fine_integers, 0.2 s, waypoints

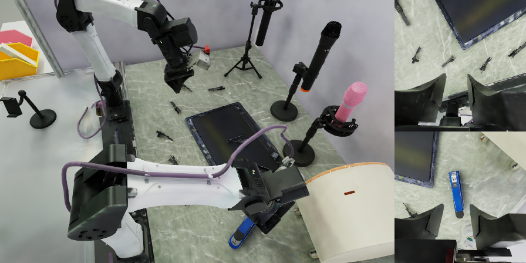R 334 -318 113, 42 16 -89, 38 -93 1, 59. L 253 162 164, 35 -17 -92, -40 -92 2, 44. Camera 118 -482 741, 19 59 -79, 96 -29 1
33424,-31789,11287,-29234,-5770,-7034,5875,25269,16166,16358,29270,-6018,5895,4450

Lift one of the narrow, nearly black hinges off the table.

30708,-30078,13867,-29398,-4771,-8873,5850,18215,7164,6078,29476,-12147,-1978,4374
